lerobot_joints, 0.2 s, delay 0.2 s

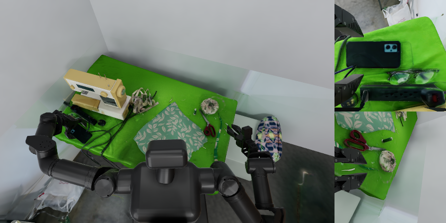R joints 48 -30 -42 -134 -40 35 22, 380 -415 104, 82 22 -53, 26 -97 -1, 23. L joints 60 105 34 -62 169 47 49, 404 592 46, 0 -1 -100, 80 -59 1, 94. Camera -150 -22 1275, 49 1 -87, -2 -100 -2
{"right_j1.pos": 47.8, "right_j2.pos": -30.5, "right_j3.pos": -42.3, "right_j4.pos": -133.9, "right_j5.pos": -40.2, "right_j6.pos": 34.7, "right_j7.pos": 22.1, "right_grip.pos": 22, "left_j1.pos": 59.8, "left_j2.pos": 105.5, "left_j3.pos": 33.8, "left_j4.pos": -62.3, "left_j5.pos": 168.9, "left_j6.pos": 47.1, "left_j7.pos": 49.3, "left_grip.pos": 87}

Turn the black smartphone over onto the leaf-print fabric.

{"right_j1.pos": 47.8, "right_j2.pos": -30.5, "right_j3.pos": -42.3, "right_j4.pos": -133.9, "right_j5.pos": -40.2, "right_j6.pos": 34.7, "right_j7.pos": 22.1, "right_grip.pos": 22, "left_j1.pos": 62.7, "left_j2.pos": 106.5, "left_j3.pos": 33.6, "left_j4.pos": -61.6, "left_j5.pos": 168.1, "left_j6.pos": 46.0, "left_j7.pos": 45.7, "left_grip.pos": 88}
